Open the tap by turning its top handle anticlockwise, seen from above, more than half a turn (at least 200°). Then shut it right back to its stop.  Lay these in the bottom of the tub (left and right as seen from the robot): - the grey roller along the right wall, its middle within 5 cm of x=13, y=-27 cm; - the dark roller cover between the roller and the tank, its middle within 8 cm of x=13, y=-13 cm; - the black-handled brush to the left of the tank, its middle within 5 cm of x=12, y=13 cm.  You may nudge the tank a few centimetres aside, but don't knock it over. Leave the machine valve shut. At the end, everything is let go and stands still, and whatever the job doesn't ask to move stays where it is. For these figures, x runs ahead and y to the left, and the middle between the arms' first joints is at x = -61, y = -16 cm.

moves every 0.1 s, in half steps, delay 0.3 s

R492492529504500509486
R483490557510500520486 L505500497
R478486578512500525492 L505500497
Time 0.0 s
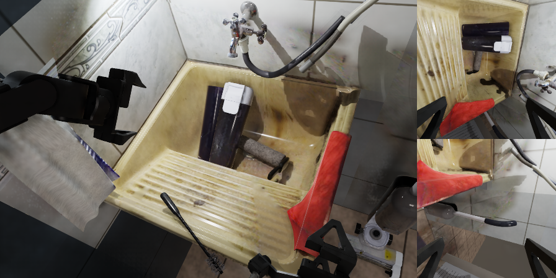C553 R524636290539537584518407532099e564631200 L436612359527582550535443575099e392539275

R480488577512502525500
R482486576511502523500e495504576
R481490574511500523500e494498570
R483488575511502522500
R480494577510500524500
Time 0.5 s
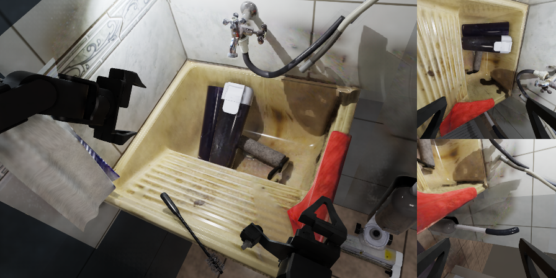C553 R520632303535534587534409523084e564635213 L436612359527582550535443575099e392539275

R476492579509500522500
R482492576509502522500e482504567
R481488579511502523500e481500565
R483490575511502522500
R480490577511500522500
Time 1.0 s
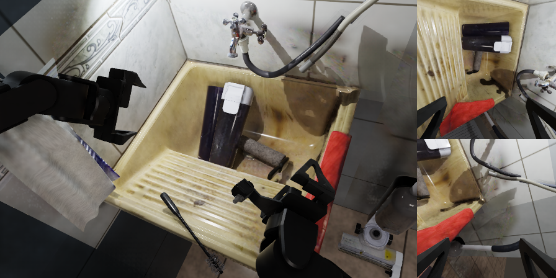C553 R516627320530530591552415511084e561638230 L436612359527582550535443575099e392539275

R478492578511500522500
R482490576511502523500
R482490576510502524500
R482492578510502524500e466508561
R484492577511504523500e465508560
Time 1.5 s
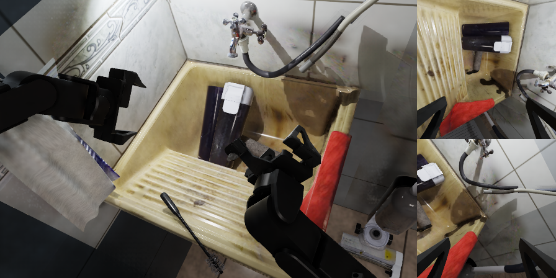C553 R511623337526524594567426501084e555640245 L436612359527582550535443575099e392539275

R484492577511504522500
R478492578510502524500
R478492578510502524500
R482488576511502523500
R486488576511502523500
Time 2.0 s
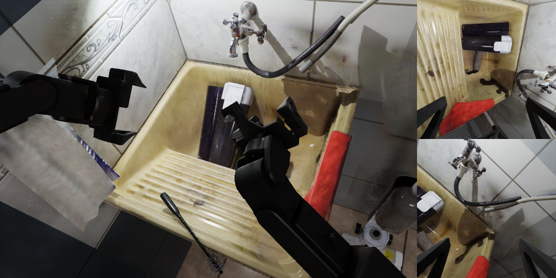C553 R507619355523518596581442492084e547643259 L436612359527582550535443575099e392539275

R485488574511504523500
R483490575510504524500
R480488577510502524500
R483486575511502523500
R485484574512504525500
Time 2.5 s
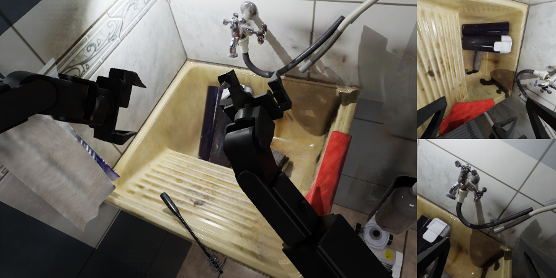C553 R503615372521511597590460485084e535645272 L436612359527582550535443575099e392539275

R486486576511504526500
R482488571509502522500
R490494547504502513500
R494496538502502513500
R498494537504502513500
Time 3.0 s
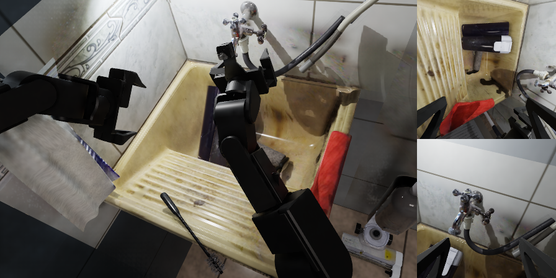C553 R498610389521503598596481480084e522644283 L436612359527582550535443575099e392539275

R489492537506502513500
R484494530504500509500
R488498526502500508500e482476513
R494496521502502508500e487474511
R493492517
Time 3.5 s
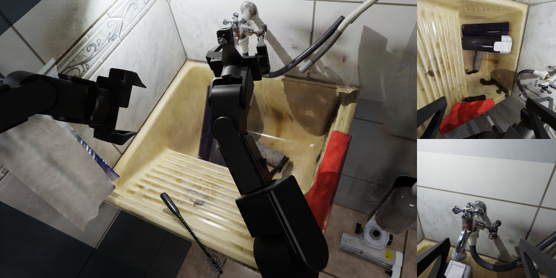C553 R497608398522500598597492478084e514641288 L436612359527582550535443575099e392539275

R482500518501498502500
R478504520502498504500
R486500518
R488498512
R491496504
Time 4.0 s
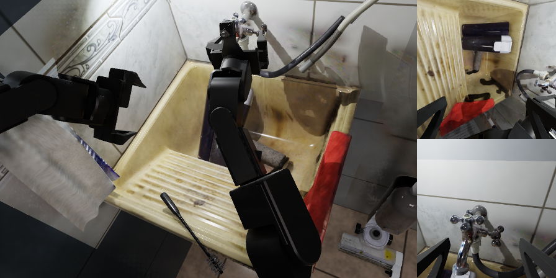C553 R497607402524499597597498476084e511638290 L436612359527582550535443575099e392539275

R490498503
R490500503
R490500503
R490500503e498490501
R492500502e501490502
R496496502
hold
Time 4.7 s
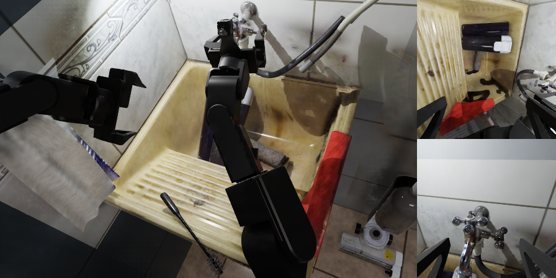C553 R496607404523499597597500477084e509637291 L436612359527582550535443575099e392539275

hold
hold
hold
hold
hold
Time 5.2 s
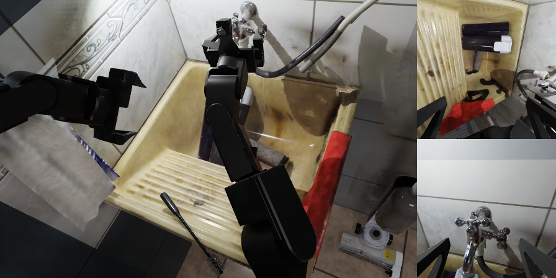C553 R495607404523499597597499477084e509635291 L436612359527582550535443575099e392539275

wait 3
R504498522501502502500
R505496542501504502500
R503500534496504502500
R504504522495500504495
R522506518497500504495
R532504511499504503490
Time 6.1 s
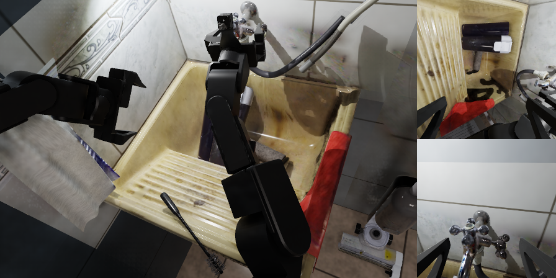C553 R496606408525497597597498475084e506632292 L436612359527582550535443575099e392539275

R523500502500502504493
R512498497500498504486e515488495
R515498495499500503490e519488493
R518490491501498493489
R518490491504496498494
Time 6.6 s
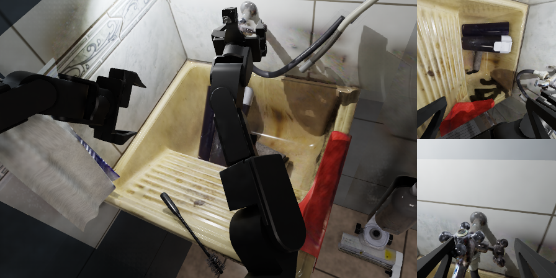C553 R499607411524500597597501476070e505628293 L436612359527582550535443575099e392539275

R522492496503486501491
R523500502501474502494
R535500503501474502493
R538498504501476502500
R536498505499482503500
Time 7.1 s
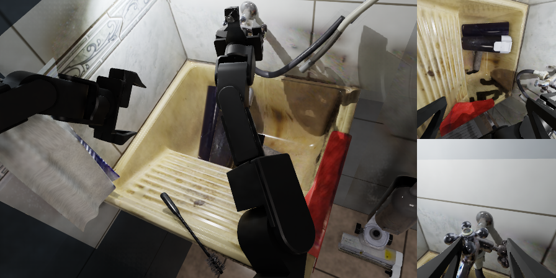C553 R498606412513499599599499487052e508626292 L436612359527582550535443575099e392539275

R542500504499490503500
R537500502
R538502499498504505500
R532502498500504504500
R530502497
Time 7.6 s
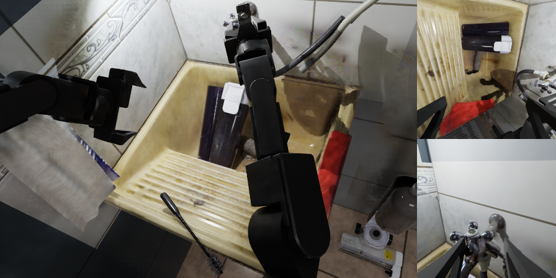C553 R498606413491499600600497509047e513624290 L436612359527582550535443575099e392539275

R528502498
R528502498e511494495
R523502498
R519502497
R511502499
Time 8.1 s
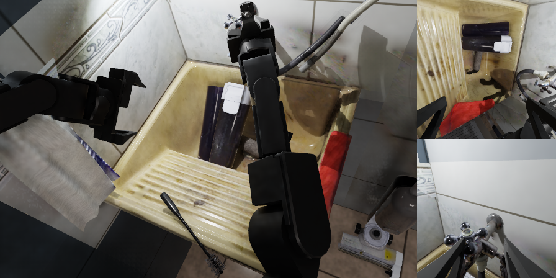C553 R499605413491498600600500509047e513623290 L436612359527582550535443575099e392539275

R506500499
hold
hold
R494502501
R486502503
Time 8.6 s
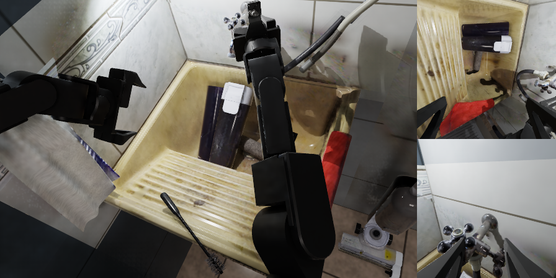C553 R503605412493498600600500507047e514623289 L436612359527582550535443575099e392539275

R481498503
R483498502
R489498501
R491498500
R492498502
R496500487
R499504471
R490496458502502499512
R502508454500510500512
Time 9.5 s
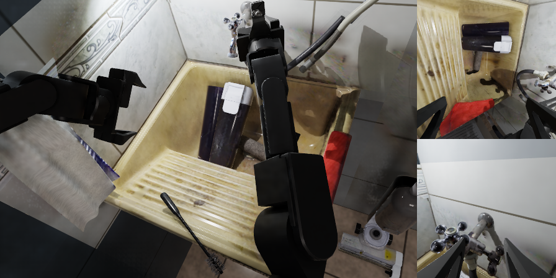C553 R505606412495499600600500506047e515623288 L436612359527582550535443575099e392539275

R477504467504514498515
R455496477505516497509
R454498487501506497506
R444502494501504497516
R459504498502512499515
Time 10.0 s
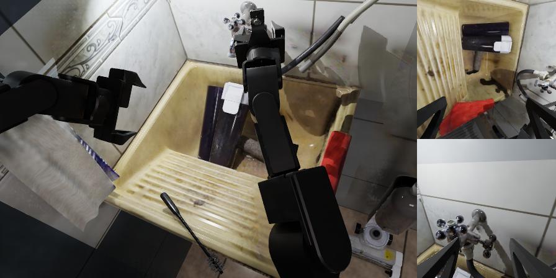C553 R506605405507499600600501493063e520630286 L436612359527582550535443575099e392539275

R457510499500510500509
R457510503498506501500
R465508506500506500500
R475508508499508498500e475486512
R476508510497508499500e475482512
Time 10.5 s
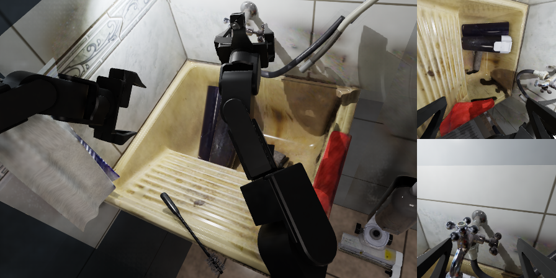C553 R500604403518498598598500482079e515631289 L436612359527582550535443575099e392539275

R487504509499508498500
R489494505
R491500504
hold
hold
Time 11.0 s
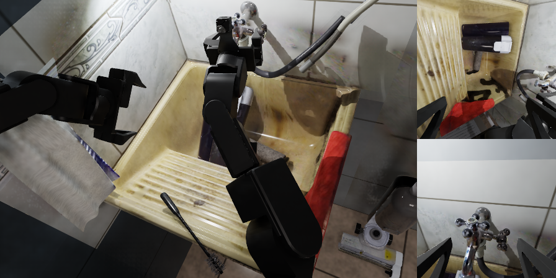C553 R495606405524499597597501476079e510629291 L436612359527582550535443575099e392539275

hold
R496500500
hold
hold
hold
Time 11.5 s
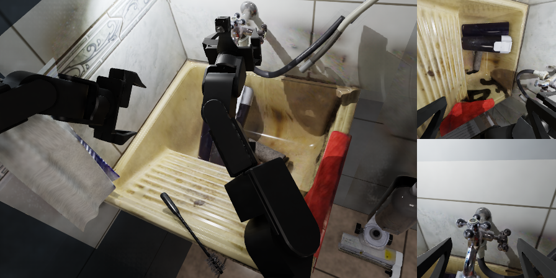C553 R495606405525499597597501475079e509629291 L436612359527582550535443575099e392539275

hold
hold
R504500518
R510502535
R523502538
R531500532
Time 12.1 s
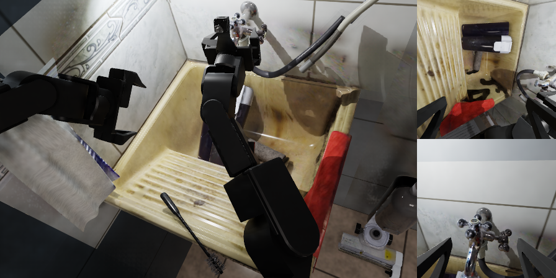C553 R494606406524498597597500476079e509629292 L436612359527582550535443575099e392539275

R540498514497504504500
R538498501497504504500
R531494491500502504488
R530494490502502504488
R535494490502502504488e528494489
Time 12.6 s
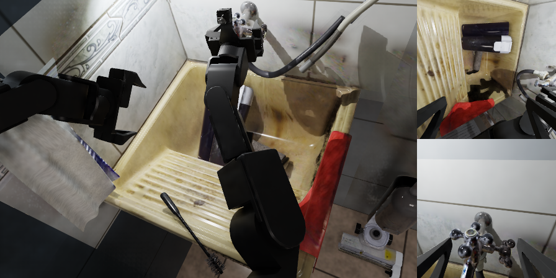C553 R496606412524498597597498476079e504624294 L436612359527582550535443575099e392539275

R529494490502502504495e524490490
R527494491501500497491
R529490490502496499494
R533492495502486499491
R538494499502476499494
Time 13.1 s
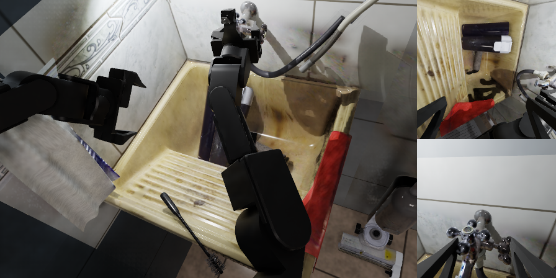C553 R497607412522500597597500478061e506623293 L436612359527582550535443575099e392539275

R546496502501476502493
R548496503500478504500
R551494504500484504500
R555494502500492504500
R551496500
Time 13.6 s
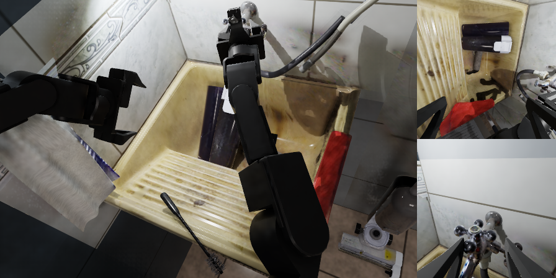C553 R496607412500499600600498500048e512623290 L436612359527582550535443575099e392539275

R550496498500506504500
R548496499500508504500
R547496497500508504500
R546496498500508504500
R543496497502506504500
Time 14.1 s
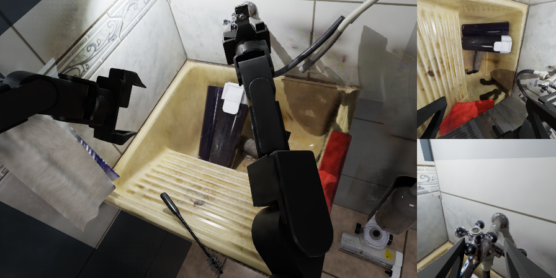C553 R496607413489499599599498511047e513620289 L436612359527582550535443575099e392539275

R538496497501506502500
R530498497
R517498498
R511498499
R508498498
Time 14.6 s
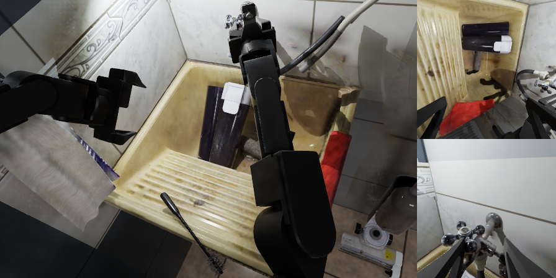C553 R500606413491499600600499509047e514620289 L436612359527582550535443575099e392539275

R504500500
hold
R487502502
R478500500
R476498501
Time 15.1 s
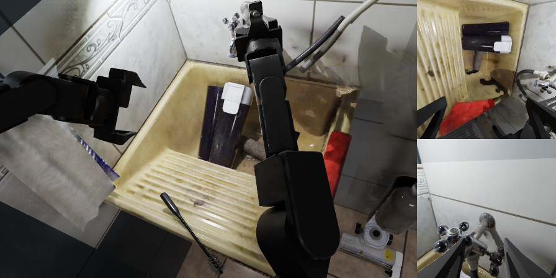C553 R504606412494499600600499506047e515620288 L436612359527582550535443575099e392539275

R479500502
R481500503
R489502501
R491502500
R493502486
R497498470
R498500459502502499512
R515508457500512500512
R486504467502516499515
R458496478504516498509
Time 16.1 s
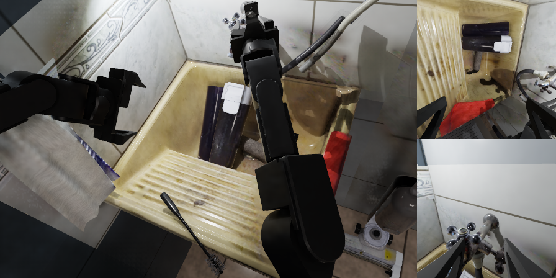C553 R502604409494498600600500506049e517622287 L436612359527582550535443575099e392539275

R454496489501508497506
R447504497499506498516
R458510501499512498515
R461510501499512498509
R462512505498508496500
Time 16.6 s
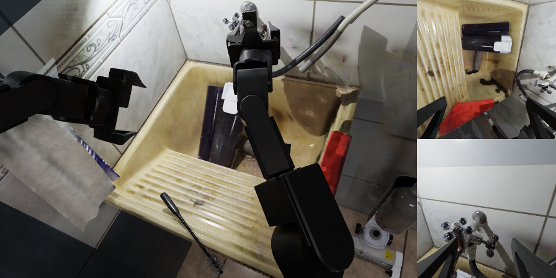C553 R503604403511498599599501489068e520628286 L436612359527582550535443575099e392539275

R469510509498506496500
R476510510497508499500
R478508511497508499500
R486510512496508497500
R495508509498506496500
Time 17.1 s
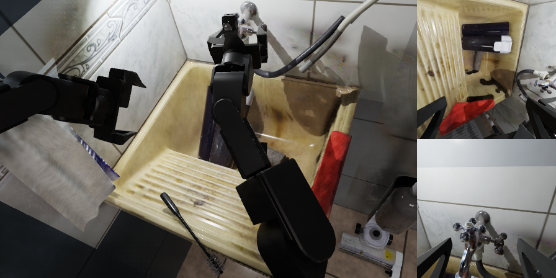C553 R497604404520497598598501480079e514628289 L436612359527582550535443575099e392539275

R500502504
Re500486500
Re500486500
R503498501
R507500501
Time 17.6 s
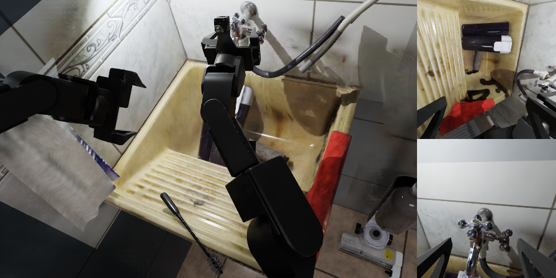C553 R494606405524499597597502476079e510627291 L436612359527582550535443575099e392539275

R507504501
R504502500
hold
hold
hold
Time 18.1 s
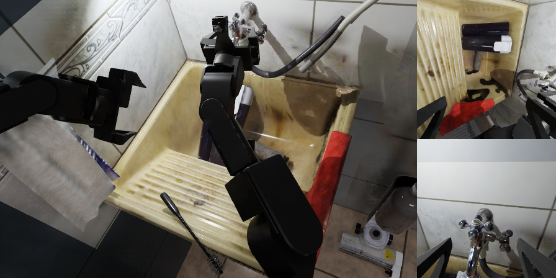C553 R494606405524499597597500476079e510626291 L436612359527582550535443575099e392539275

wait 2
R504500518
R510500533
R515504526
R508506521
R510504520
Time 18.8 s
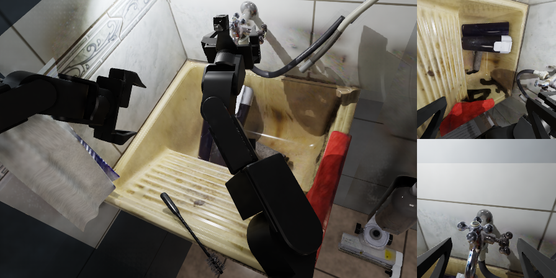C553 R495605407524498597597499476079e509625291 L436612359527582550535443575099e392539275

R514500515
R514498506500502504496
R509496500
R506496499
R511496495499498503490e513490494
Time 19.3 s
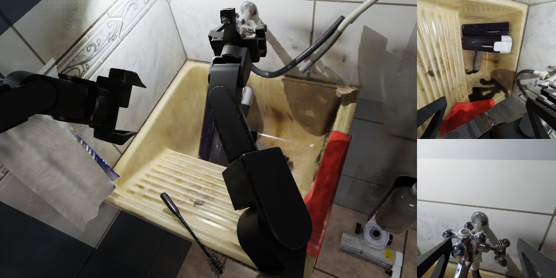C553 R499606411526498597597498474079e506621293 L436612359527582550535443575099e392539275

R513496494499498503490e516490492
R516490492502502495491
R519494493
R517494494502494499492
R518496496502486499494
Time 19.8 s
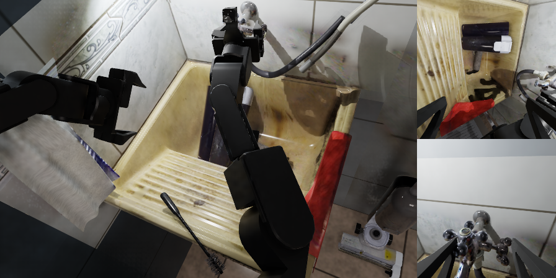C553 R498607412523500597597501477065e507620292 L436612359527582550535443575099e392539275

R522498496501490502493
R522502496501494502500
R519502497
R521502497
R518502496
